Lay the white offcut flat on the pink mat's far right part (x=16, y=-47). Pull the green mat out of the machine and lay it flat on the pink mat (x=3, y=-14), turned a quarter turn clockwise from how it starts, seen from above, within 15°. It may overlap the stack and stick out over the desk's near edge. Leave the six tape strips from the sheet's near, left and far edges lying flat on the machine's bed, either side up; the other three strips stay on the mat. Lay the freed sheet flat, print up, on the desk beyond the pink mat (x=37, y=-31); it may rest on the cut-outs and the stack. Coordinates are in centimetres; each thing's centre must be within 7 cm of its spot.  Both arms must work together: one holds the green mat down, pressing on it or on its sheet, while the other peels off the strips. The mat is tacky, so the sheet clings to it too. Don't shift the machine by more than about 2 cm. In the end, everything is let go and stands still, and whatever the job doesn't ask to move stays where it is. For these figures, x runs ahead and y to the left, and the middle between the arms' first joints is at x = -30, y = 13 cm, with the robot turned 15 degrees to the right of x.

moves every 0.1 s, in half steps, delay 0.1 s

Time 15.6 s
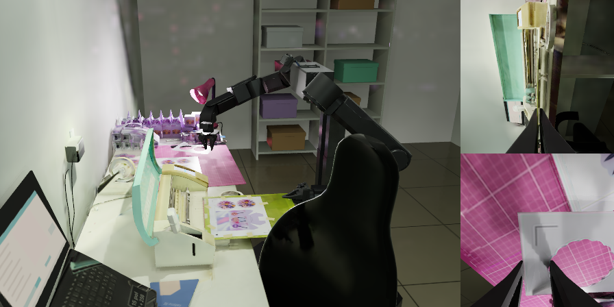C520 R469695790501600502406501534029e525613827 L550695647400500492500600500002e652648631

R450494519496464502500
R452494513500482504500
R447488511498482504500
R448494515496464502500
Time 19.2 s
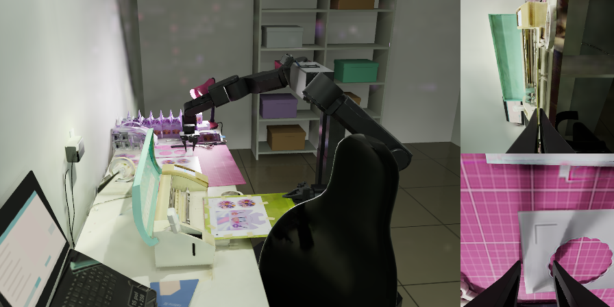C520 R444703807499600501402499483047e501609804 L551692647400503491503600500002e654645630

R502478504 L496406504497508508499
R498468498 L490400499495510510499
R496476500 L490430499495508508499
R490450499 L490432519497520510499
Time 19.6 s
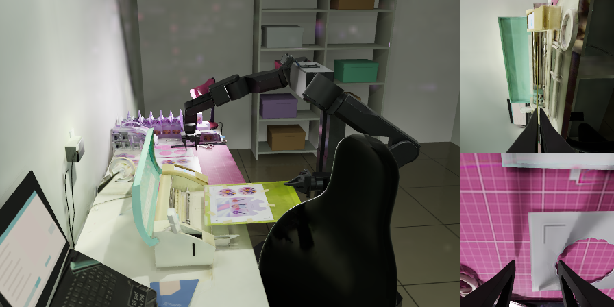C520 R446702807501600502402501482048e502608806 L551680648400501494501600499002e658639627

R494428497496502502500 L490430539495534508499
R506416497482504502500 L491434553495542508499
R520422498472508501500 L492452562499544508499
R538444502470510499500 L492466562499542508499
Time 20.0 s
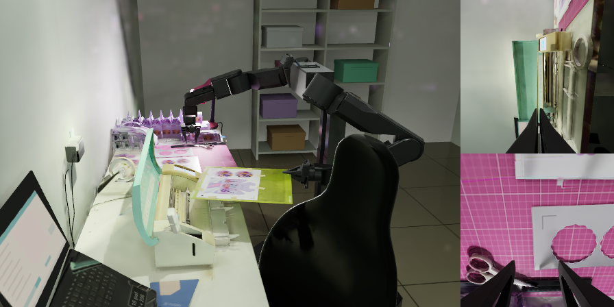C520 R449689806502600491401501486048e507601814 L550670657402499519498600497002e656634618

R540456500468510501500 L488468557499542508499
R541458496468508501500 L486464557499542508499
R543460496468508499500 L488464559499542508499
R542462498468510499500 L484466559501540508499
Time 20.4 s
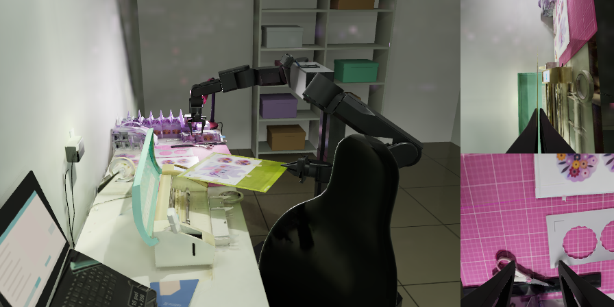C520 R456679805500595468400498493048e517597824 L549667669411498546496600496002e649636609

R544468500468510497500 L478468558501540508499
R538476502476506498500e534480525 L470472557501542508499
R528482501484506498500e522480518 L466476557501542508499
R518492502494500497500 L458482556501540508499
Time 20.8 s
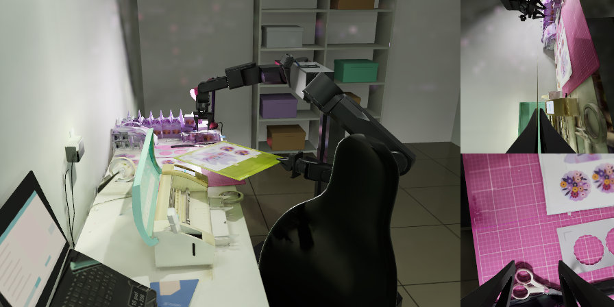C520 R465676805501588452400501499048e524595830 L545665680427497569495600498002e636643602

R500490502 L454486556501540506499
R496496504 L454488556501540506499
L454494554500540504499
R498498502 L455504552498540504499
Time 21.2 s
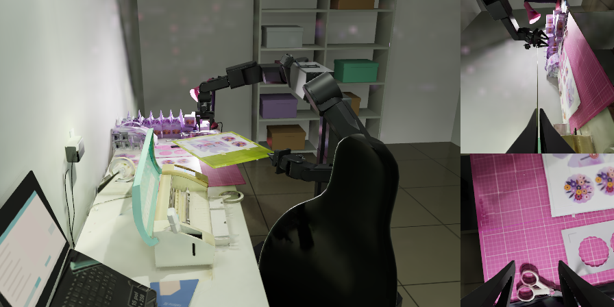C520 R465675805501587450400500499048e525594831 L537664692450495586494600502002e617654600

R498496502 L453506552500538504499
L451504553500538502499
Re494484497 L450502557502538502499
Re494484495 L451516551500534502499
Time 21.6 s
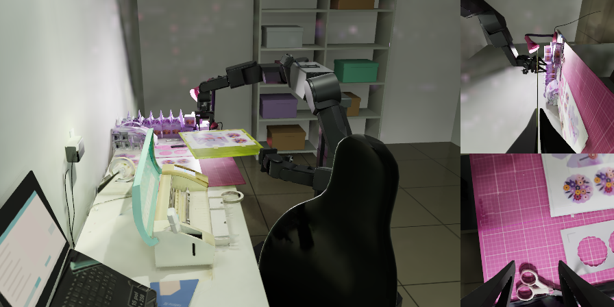C520 R464675805500587450400500499048e524593831 L530665701473496596494600503002e599662601

L453536548498530500499
L471564529498516498499
L483576512496504498499
L498568502494502495499
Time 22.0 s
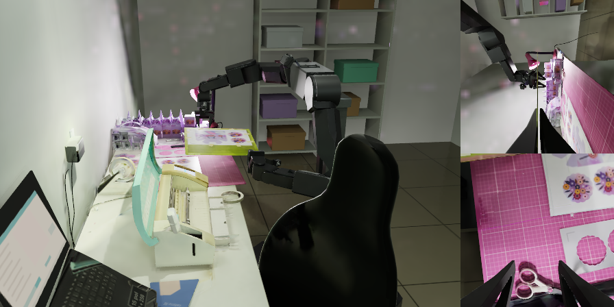C520 R464674805500587451400500499048e524592830 L522674708489496599494600504002e584667607

L502568500494502495499
L502568502
L503558506
L504564504494500495499
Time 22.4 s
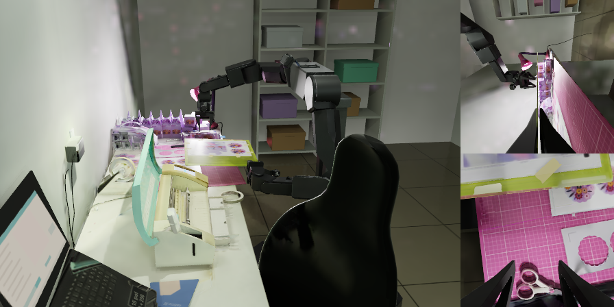C520 R465675805501587451400500499048e524592830 L522684708490498599494600502002e583669609

Re494486495 L504560502
Re492486495 L502554504
R502502504 L502540504
L502530502496500498499
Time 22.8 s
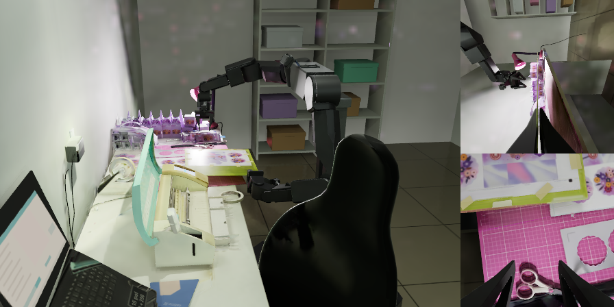C520 R465674805500587450400500499048e523590830 L522696708489500599496600500002e583670613

L502526502
L501522506
L499516506
R502504500 L502512504
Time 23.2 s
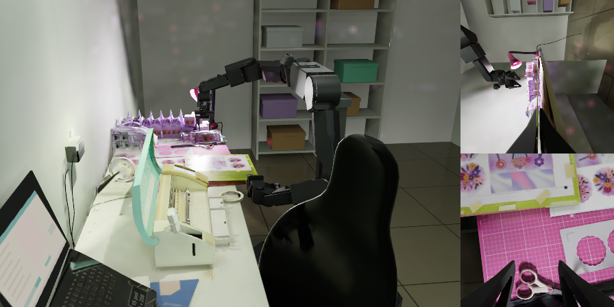C520 R465674805500587450400500499048e523590830 L523700708489501599497600499002e583671614

L500510504
L499510506
L497510506
L498512504
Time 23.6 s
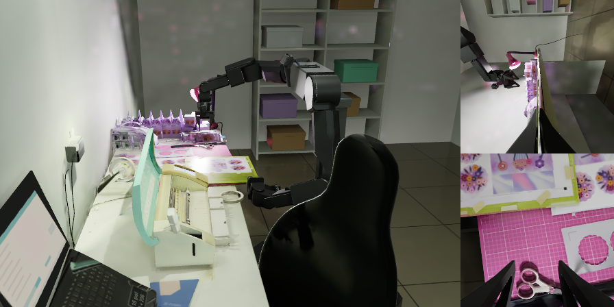C520 R465675805501587451400500499048e523590830 L523702708489501599497600499002e583672615

Re494488495 L496512504
Re494488495 L496508504
R502498504 L496504502
hold
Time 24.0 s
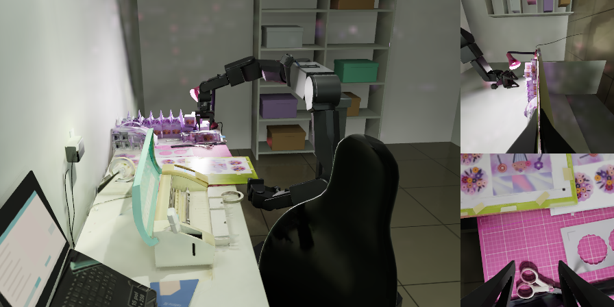C520 R465674806500587451400500499048e522589829 L523703708489500599497600499002e582672616

hold
hold
hold
hold
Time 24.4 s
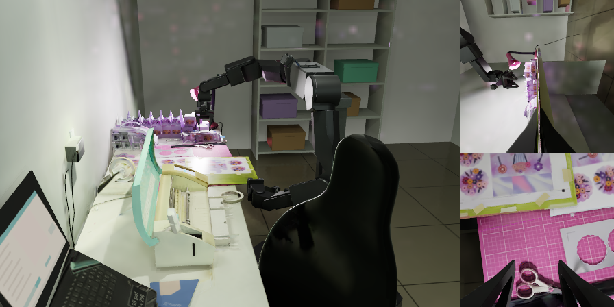C520 R465674806500587450400500499048e523589829 L523704708489500599496600499002e582672616

hold
hold
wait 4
R500500500500500500495 L500500500500500500535
R500500500500500500495 L500500500500500500535
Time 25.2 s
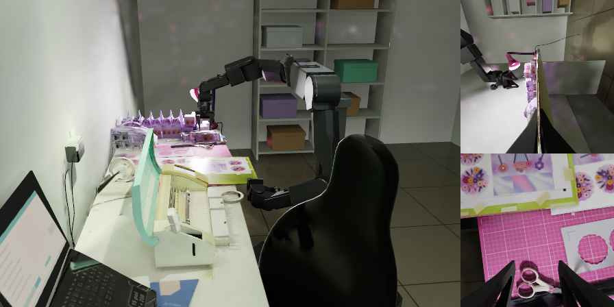C520 R465674806500587451400500499048e522588829 L523704708489501599496600499006e582672616

R500500500500500500492 L500498500500500500526
R500500500500500500494 L500498500500500500506
hold
hold
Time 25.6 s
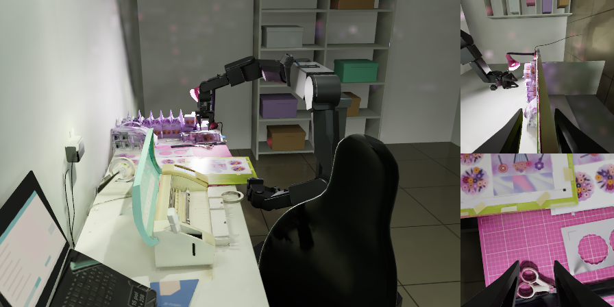C520 R465674806500587451400500499038e522588829 L523704708490501599496600499035e582672615

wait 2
L503500472
L505500444
L504494422497494492500
L507492410492490483500
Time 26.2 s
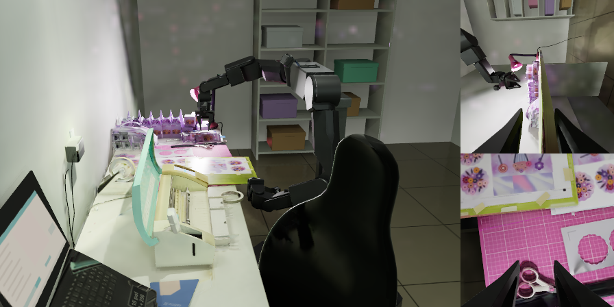C520 R465674806500587451400500499038e522588829 L523703702490501599498600499035e583670612

L510470443492486477500
L508458477493482473500
L508438497496484476500
L507436495494484475500
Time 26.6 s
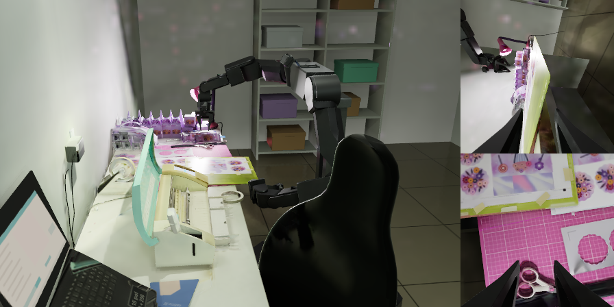C520 R465674806500587451400500499038e522589829 L523699696478511597520598493035e588664602

R508508477496500500500 L507440489493484473500
R517518453494500501500 L509440491495484473500
R529524432490498499500 L506452499496486480500
R541530434488498497500 L502464504496488483500
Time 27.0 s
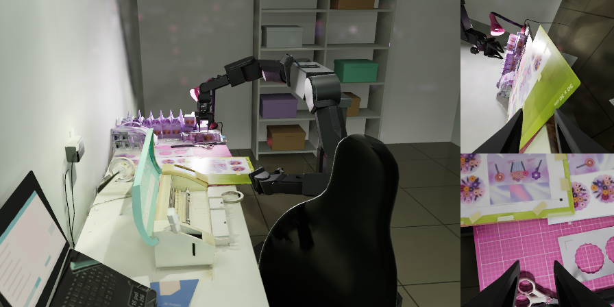C520 R465676797498585447400498499038e523590830 L523690695470522593540591492035e591661598

R536528439490498499500 L499476506496488481500
R534524437490500499500 L495480514498490482500
R533526433490498499500 L492486521498488482500
R537528435490498499500 L485488529498488484500
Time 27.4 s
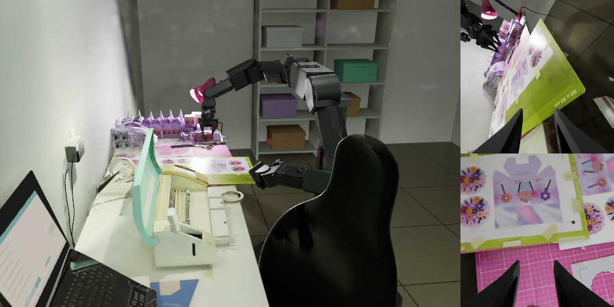C520 R471681785498582443400497499038e524593831 L523690696466533588556582490035e591661599

R535526433488498497500 L481482532500488484500
R537526429488498497500 L479484526500488484500
R531526431490498499500 L479486526499488486500
R536526425488496499500 L481490526498486484500
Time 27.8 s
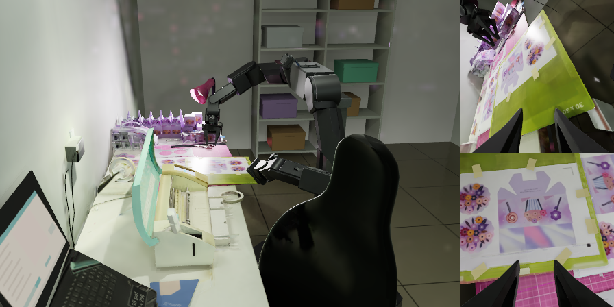C520 R476686773497578438400496500038e524597830 L521691702464541584568573493035e589666606

R534524421488498499500 L481488526498486482500
R536526423488498497500 L481486526500486484500
R536526425488496497500 L477486526498486482500
R534530425488496499500e493546487 L479490530496484478500
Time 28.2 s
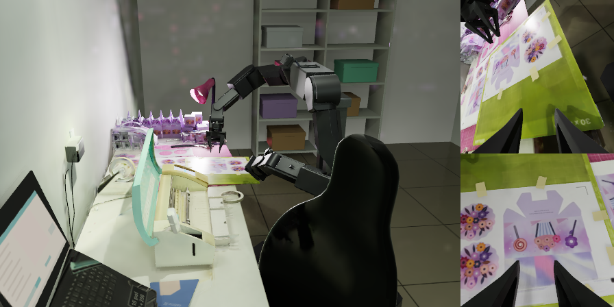C520 R481691760497574433400496500038e523602829 L519691707464551578579561496035e588672616

R526522442490498499500e499540490 L475488526499486486500
R519534466 L477492526500486482500
R508546485 L480506524493482471500
R503548492 L470500535495478469500
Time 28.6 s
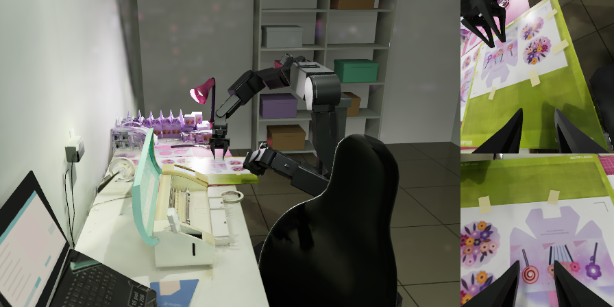C520 R485696751498570429400495498038e521608826 L516691712465561571588548502035e587678632

R502550504 L472496541499478470500
R500542516 L472504535497478470500
R506542517 L477508534495478467500e476506576
R509530513 L478508538495480465500e467500553
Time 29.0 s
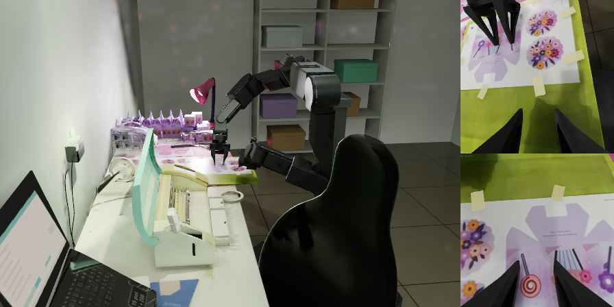C520 R485701750497569428400495499038e520612824 L511690720469570564595528516035e585681653

R507524511 L481514534491484469500
R507524511 L486512543495484469500
R507524511 L490504545499486472500e465496531
R507524511 L487504529498490480500e460496494
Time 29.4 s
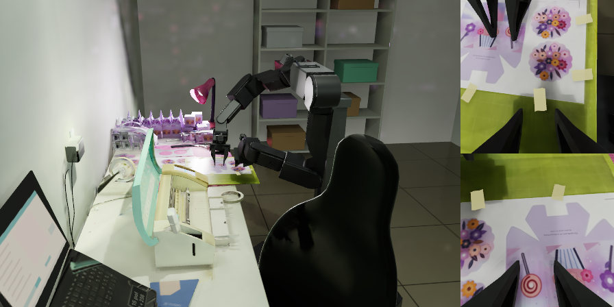C520 R485701750497569427400495499038e520612824 L508690728477579557596508528035e579681663

R507522511 L495520506493500491500
R507522511 L503532494497500494500
R507522511 L507534493497500494500e487500452
R507522509 L505534490494498495500e479500444
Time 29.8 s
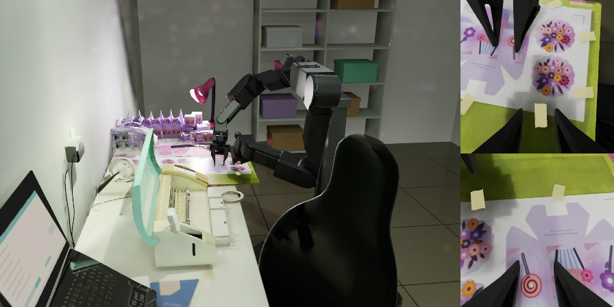C520 R485701750497569427400495499038e520612824 L506692730479580557595504529035e574681662

R507522511 L503532486492502499500
R507522509 L503526492
R507522511 L504520496e485498468
R507522511 L503516494e485498468
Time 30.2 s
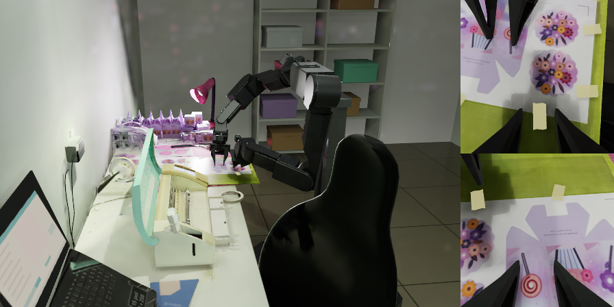C520 R485701750497569427400495499038e520612824 L506695730479581556596505529035e572680656

R507522511 L504516484494504497500
R507522511 L501510490
R507522511 L499508492
R507522511 L499508492
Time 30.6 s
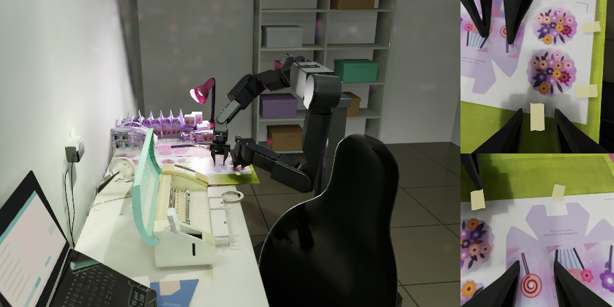C520 R485701750497569427400495499038e520612824 L507696730481581555596504528035e570680653

R507522511 L499506492
R507522511 L499506492
R507522511 L499504494
R507522511
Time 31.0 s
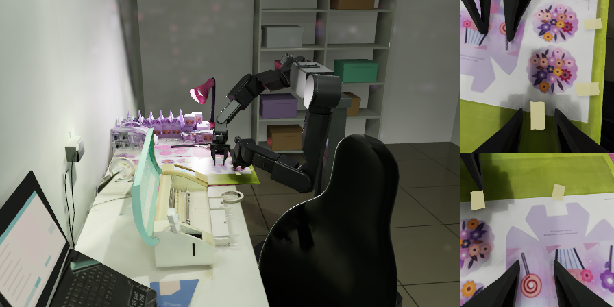C520 R485701750497569427400495499038e520612824 L507697729481582554596504528035e570680653

R507522511
R507522511
R507522511
R507522511
R507522511
R507522511 L500510498
R507522511 L500518496500498500500
R507522511 L501524492
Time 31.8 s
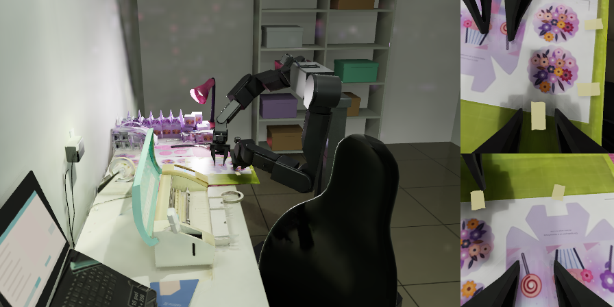C520 R485701750497569427400495499038e520612824 L507698729481581555596504528035e570680652

R507522511 L505522494e495498473
R507522511 L506522497e491496471
R507522511 L510518499
R507522511 L505512507
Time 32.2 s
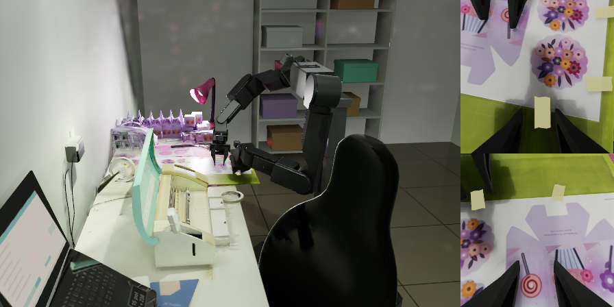C520 R485701750497569427400495499038e520612824 L506702727480582554595504530035e569680648

R507522511 L505512511
R507522511 L505512507
R507522509 L506508505e493498489
R507522511 L506508505e493498489
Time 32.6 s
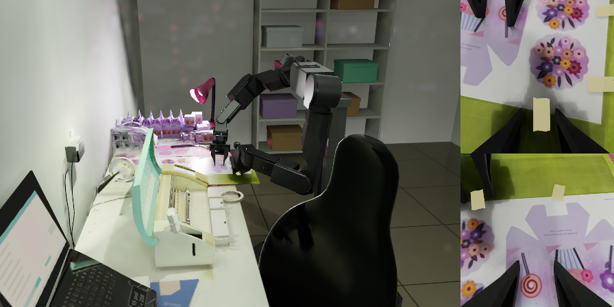C520 R485701750497569427400495499038e520612824 L506702728480581555595504530035e569680647

R507522509 L506510503
R507522509 L506510503
R507522509 L506508505
R507522511 L506508505
R507522511 L506508505
R507522509 L506508505
R507522509 L506508503
R507522509 L506508503
R507522509 L506508503
R507522509 L506508503
R507522509 L506508505
R507522509 L506508505500500498495
R507522511 L506508503500500498495
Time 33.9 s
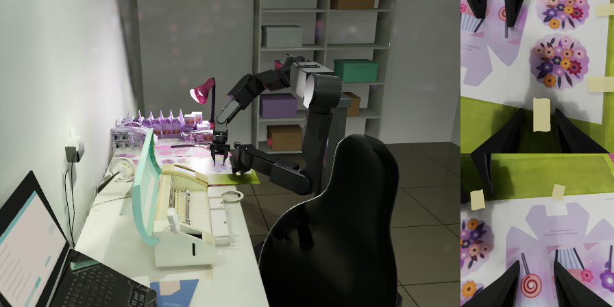C520 R485701750497569427400495499038e520612824 L506702728480581555596504529034e568679647

R507522509 L506508503500500498492
R509522509 L506508501498500498492
R511524509 L504508500498500498492
R511522509 L504508500500500498492
